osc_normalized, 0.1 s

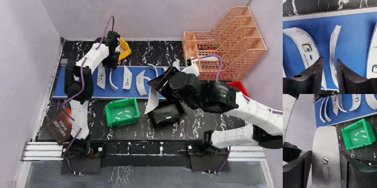R 158 -30 361, 75 44 -49, -10 -65 -75, 45. L 443 191 95, 37 9 -93, -13 -98 -15, 21. Camera -203 36 946, 49 -2 -87, -2 -100 1

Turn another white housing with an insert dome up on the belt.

[0.000, 0.000, 0.000, 0.000, 0.000, 0.000, 0.99, 0.001, 0.004, -0.015, 0.000, 0.000, 0.000, 0.54]
